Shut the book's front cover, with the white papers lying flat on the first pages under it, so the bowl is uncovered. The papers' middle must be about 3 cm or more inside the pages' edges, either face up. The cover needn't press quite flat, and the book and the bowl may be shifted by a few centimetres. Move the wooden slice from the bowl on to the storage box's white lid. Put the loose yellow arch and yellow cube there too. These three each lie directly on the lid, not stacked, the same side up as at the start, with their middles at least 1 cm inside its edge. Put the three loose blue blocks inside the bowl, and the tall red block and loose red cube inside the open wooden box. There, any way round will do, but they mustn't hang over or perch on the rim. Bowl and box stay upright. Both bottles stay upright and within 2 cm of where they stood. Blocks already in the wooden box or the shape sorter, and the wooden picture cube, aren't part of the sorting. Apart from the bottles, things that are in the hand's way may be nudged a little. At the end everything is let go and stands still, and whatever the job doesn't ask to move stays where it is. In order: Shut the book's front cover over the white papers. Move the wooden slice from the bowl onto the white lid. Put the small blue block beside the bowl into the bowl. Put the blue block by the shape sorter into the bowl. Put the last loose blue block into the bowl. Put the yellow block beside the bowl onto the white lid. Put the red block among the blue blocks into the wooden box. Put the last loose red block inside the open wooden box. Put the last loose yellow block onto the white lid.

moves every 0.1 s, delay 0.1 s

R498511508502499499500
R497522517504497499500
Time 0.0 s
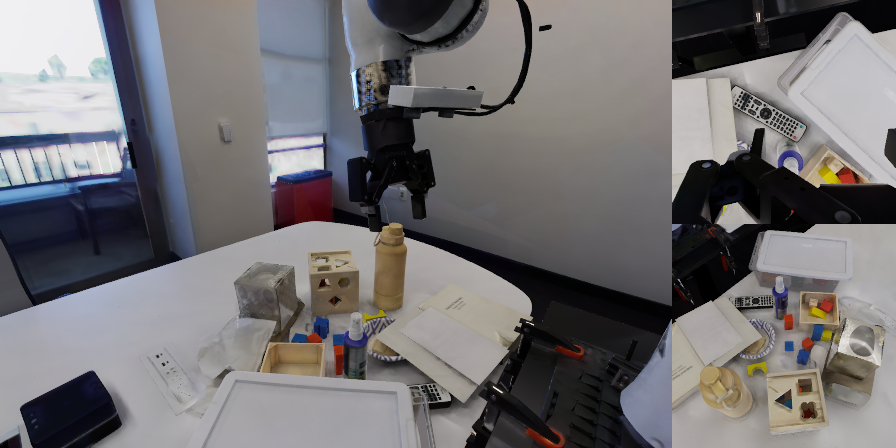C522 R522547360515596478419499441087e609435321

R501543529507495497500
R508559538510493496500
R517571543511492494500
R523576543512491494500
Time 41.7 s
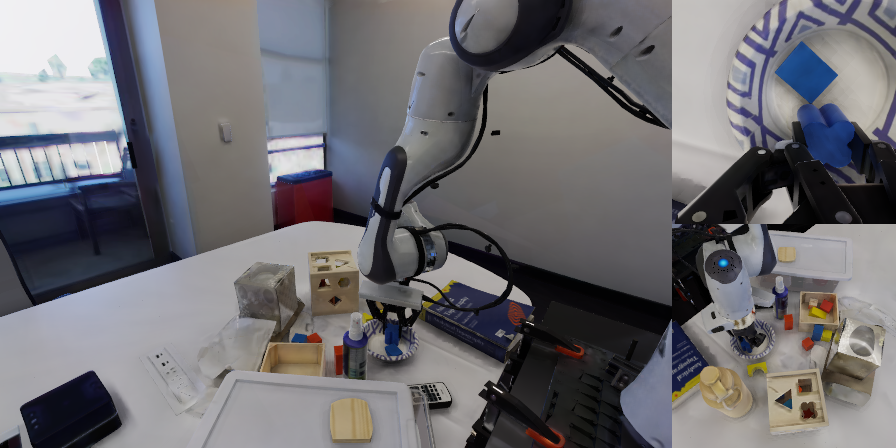C522 R533641418502600500407502538036e557479370

R497501503
R498501502
R498501502
R498501501
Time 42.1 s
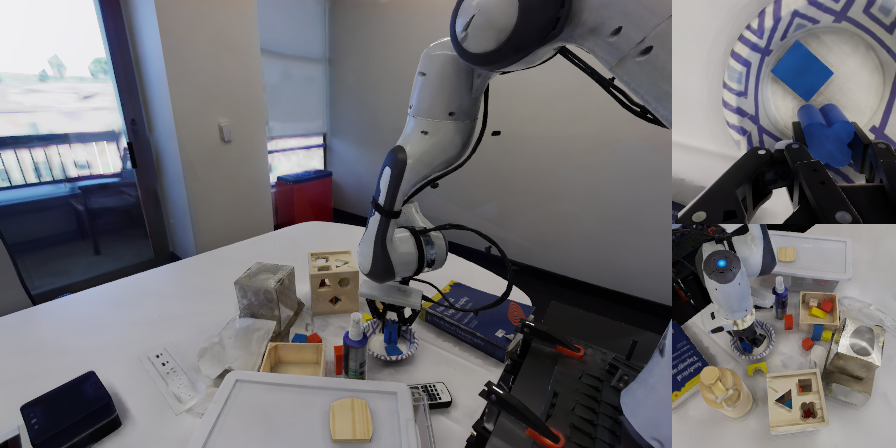C522 R533641419501600500408501538036e557479371

hold
hold
hold
hold
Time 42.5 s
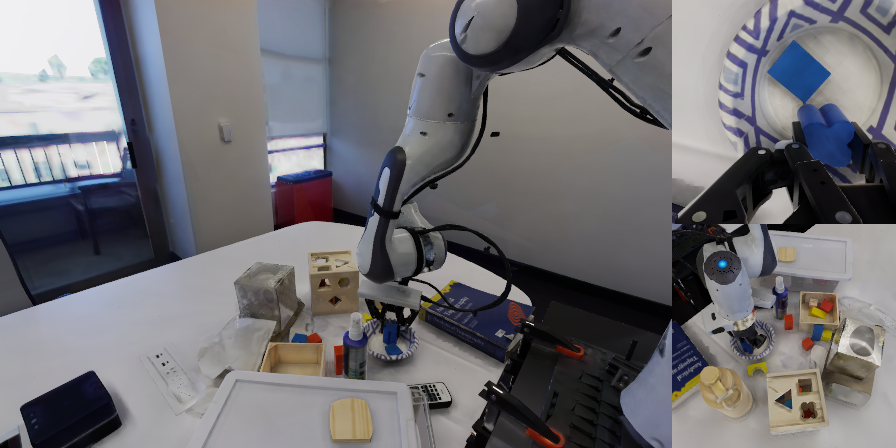C522 R532642419500600500407500538036e557479371

hold
R501500500500500500514
R501500500500500500510
R500500500500500500510
R500500500500500500505
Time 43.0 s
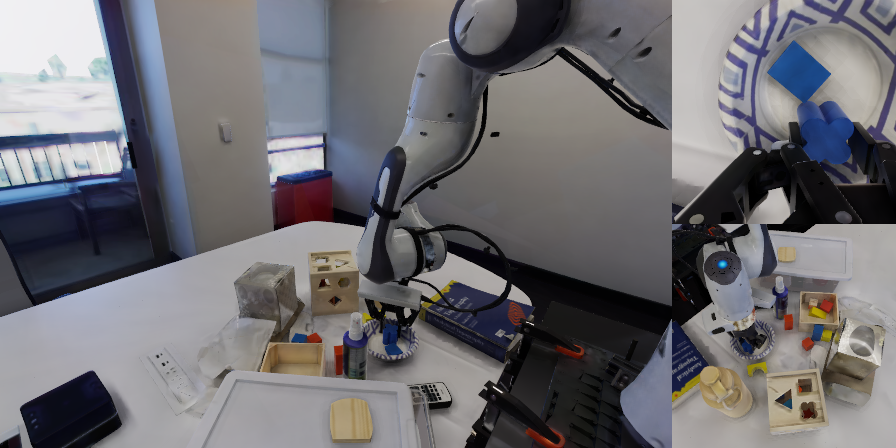C522 R532642419500600500408500538046e557479371

R504485496
R507469491
R505441488
R503416485500498500500
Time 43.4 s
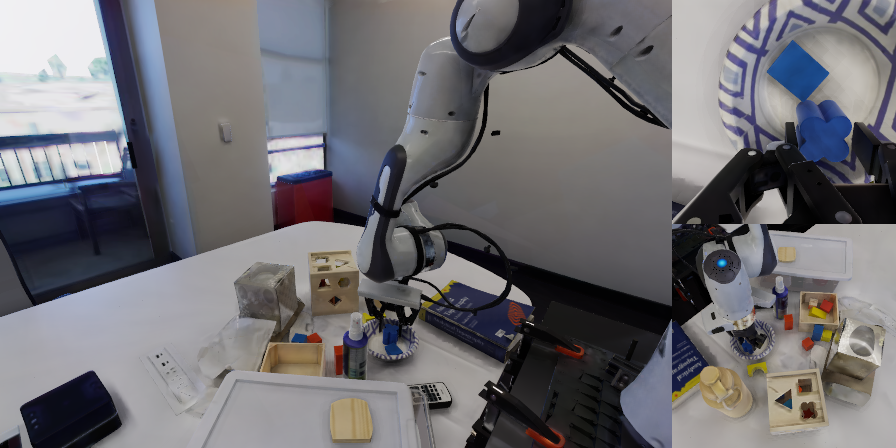C522 R532638419500600501408500538046e559475368

R490402476499495499500
R478399465498493499500
R456423455497489499500
R439450449498486498500
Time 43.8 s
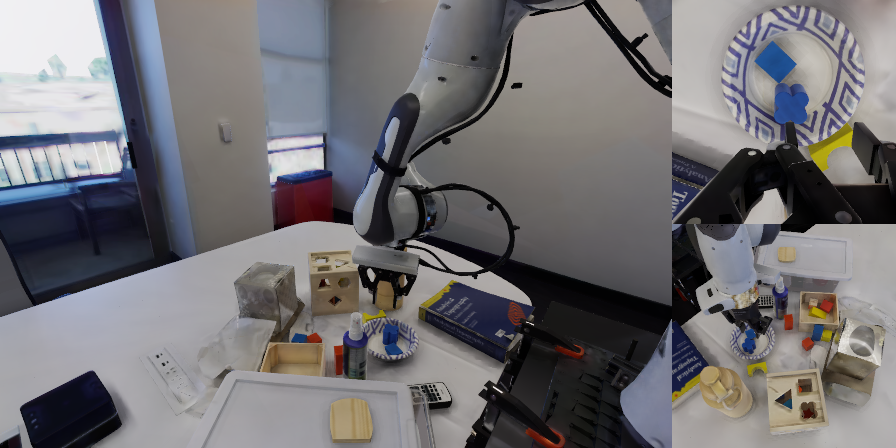C522 R523613416498600502405497530046e562461356

R428475456498484497500
R422492468499483496500
R415503488500483496500
R410512505500483496500
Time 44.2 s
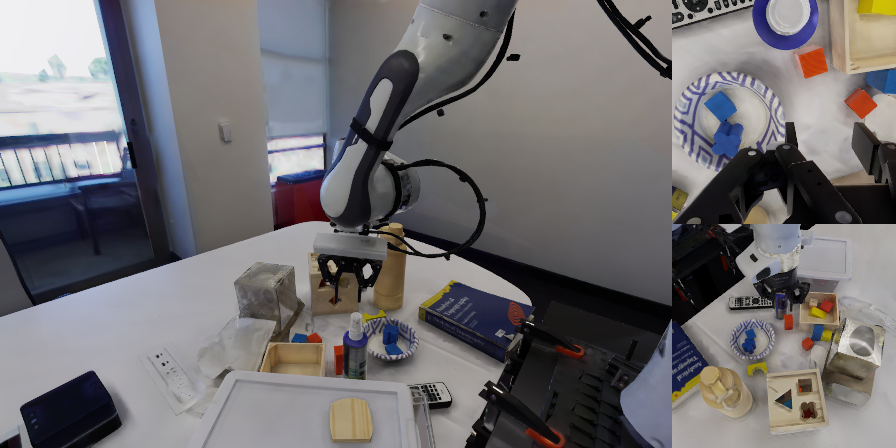C522 R494605402496600500400496509046e558461348

R421535515501486496500
R432555520501489495500
R458566517501492495500
R478569513500494495500
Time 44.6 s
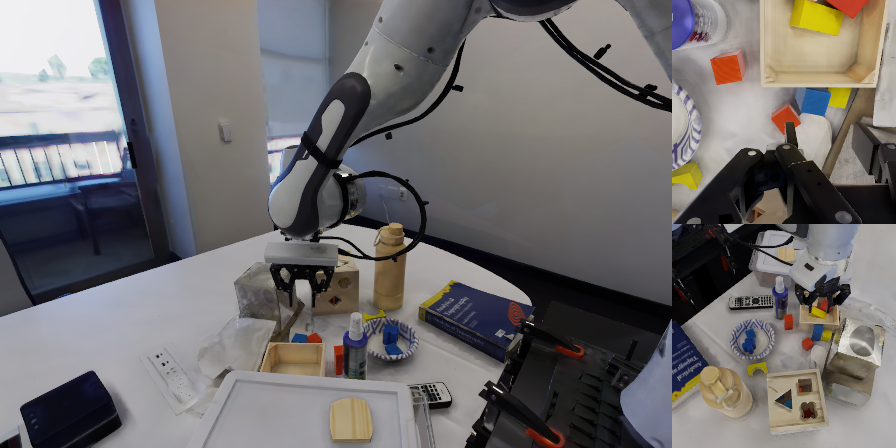C522 R475615404497600500400497499046e549472350

R494555509500496496500
R500538507501498497500
R502518505
R503505501
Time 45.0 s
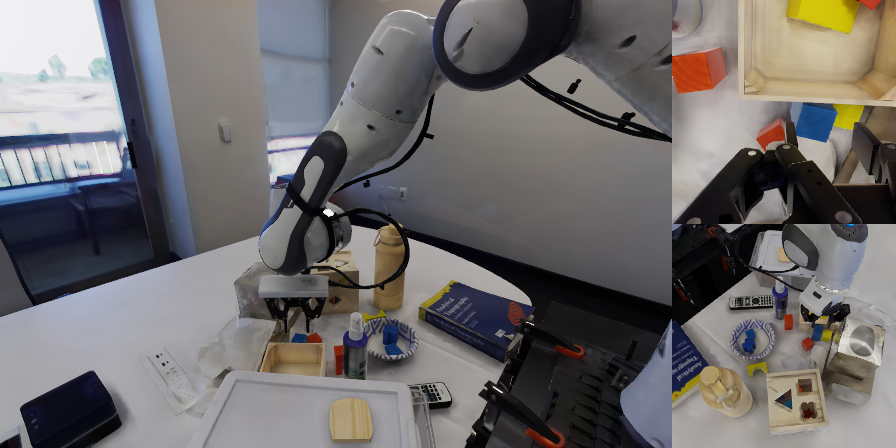C522 R475630405500600499400500497046e543485353

R502499500
R502497501
R503497501
R503497501
R503497501
R503497501
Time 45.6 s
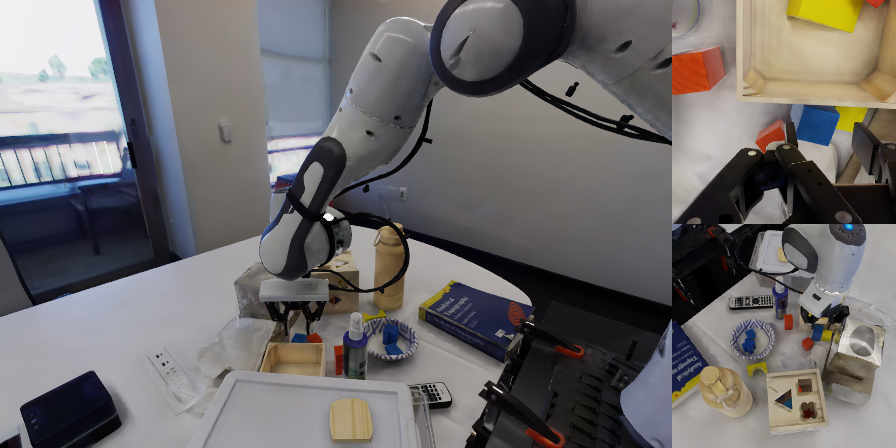C522 R475631405500600500400500496046e543485353

R503497500
R503497500
R502497499
R502497498
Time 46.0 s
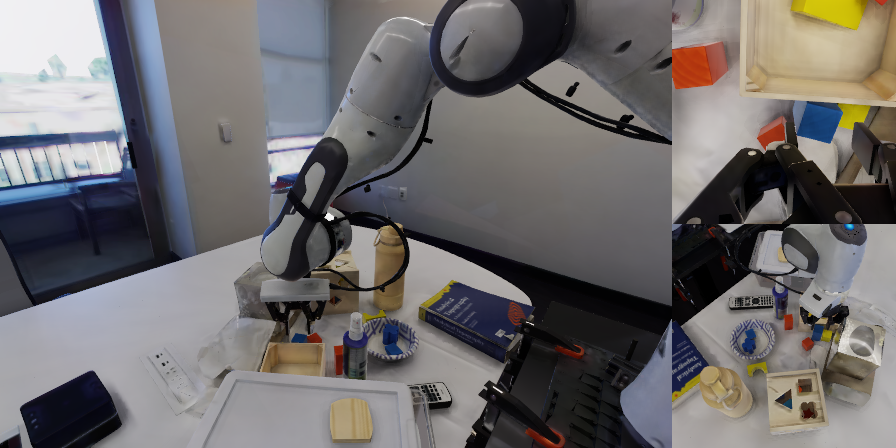C522 R475630406500600501400500496046e543485353

R502498498
R502499498
R502499498
R502500499
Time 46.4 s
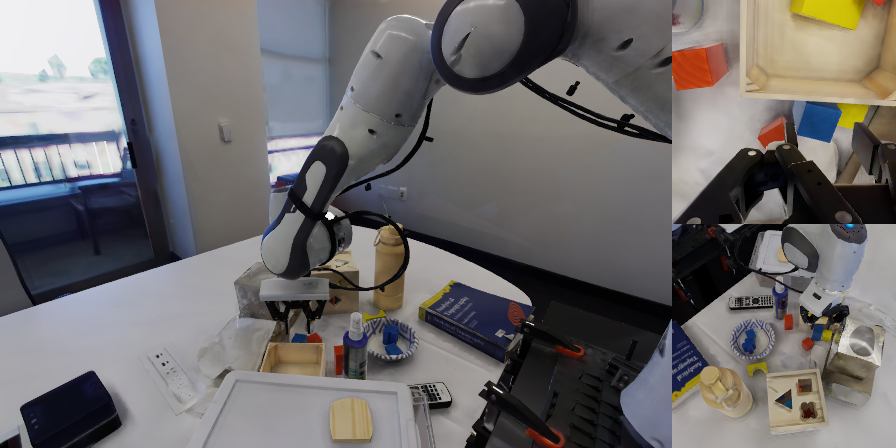C522 R476630405500600501400501496046e543485353

hold
hold
hold
hold
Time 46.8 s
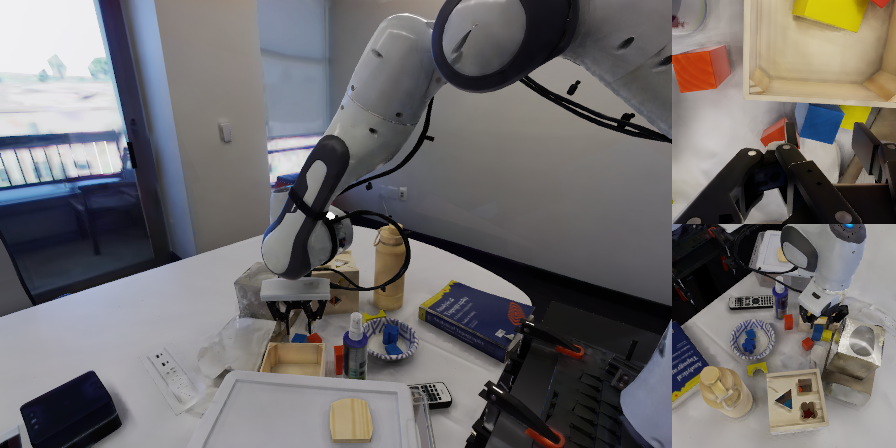C522 R476630405501600500400501497046e543485353

hold
R496507502500498501513
R494515504500497501513
R495520504500497500511
R496525504
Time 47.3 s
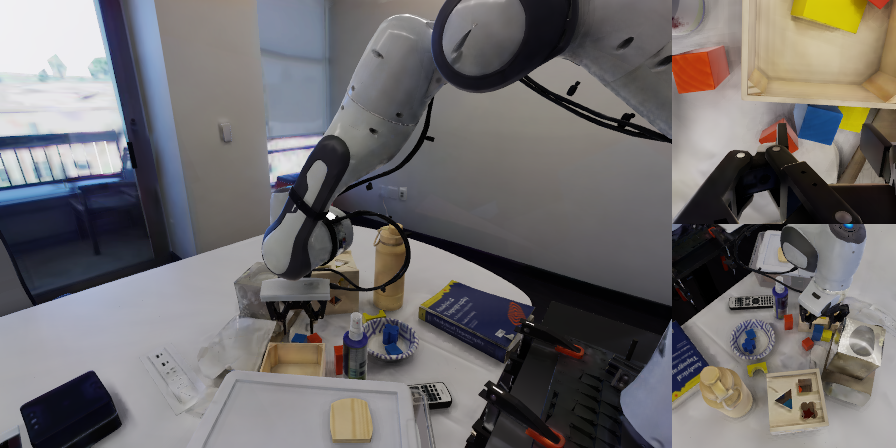C522 R476631405500600500400500496059e543485354

R495526504
R494525504
R495519504
R496514503
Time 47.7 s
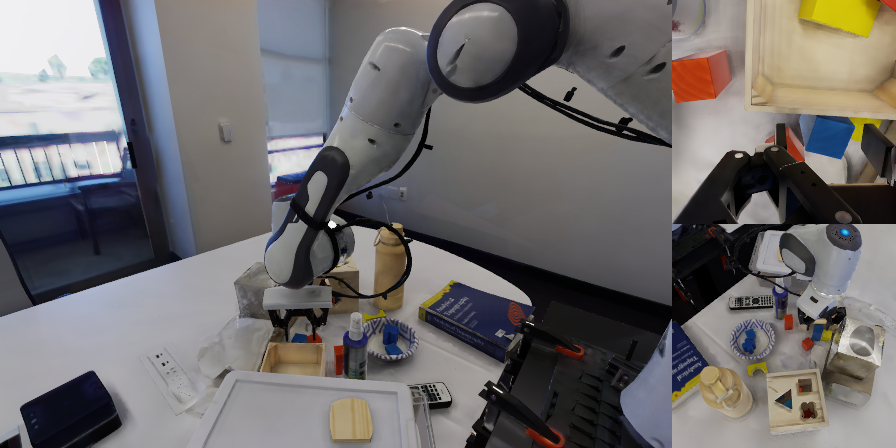C522 R477635404501600500400501496059e542487354

R496510504
R495509504
R495508504
R495508504
R495508504
R495508504
R495508504
